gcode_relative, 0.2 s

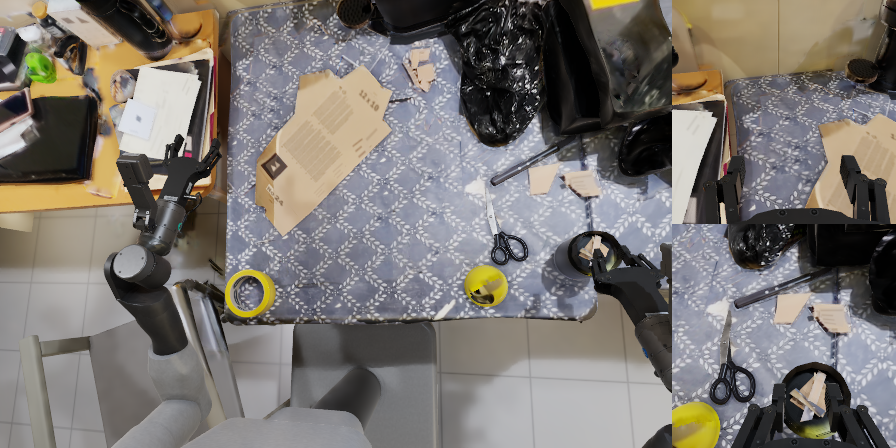R 365 -490 209, 74 10 -67, 13 -99 0, 30. L 569 231 244, 95 -15 -26, -15 -99 1, 72. Camera 288 -198 956, 16 20 -97, 3 -98 -20

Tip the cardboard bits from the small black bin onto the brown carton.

T1 G91 G1 X-9.5 Y-14.1 Z-5.9 A0.0 B2.7 C-0.3 S25.5
